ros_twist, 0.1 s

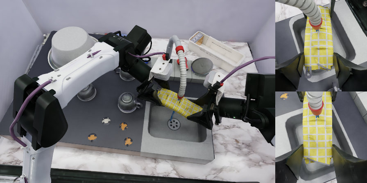R 257 -178 172, 38 80 -46, 90 -43 -1, 57. L 306 -78 185, -40 -80 -45, -89 45 -1, 58. Camera 3 1 695, 52 1 -85, 1 -100 0

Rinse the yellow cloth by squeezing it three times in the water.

right_twist: {linear: {x: 0.003, y: 0.001, z: 0.004}, angular: {x: 0.04, y: 0.03, z: 0.01}}
right_gripper: {position: 0.016}
left_twist: {linear: {x: -0.001, y: -0.004, z: 0.004}, angular: {x: -0.03, y: 0.02, z: 0.00}}
left_gripper: {position: 0.017}
